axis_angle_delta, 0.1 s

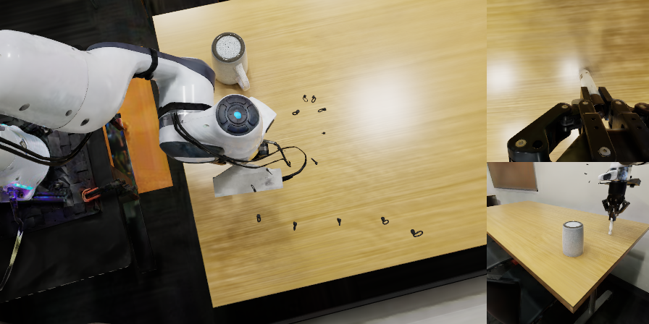R 502 -155 90, 0 0 -100, -99 16 0, 17. Camera 442 -394 1193, 6 21 -98, 96 -28 0

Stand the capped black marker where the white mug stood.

position: 0.0 0.0 0.0; rotation: 0.74 -0.21 -0.64 0.1; gripper: 0.0
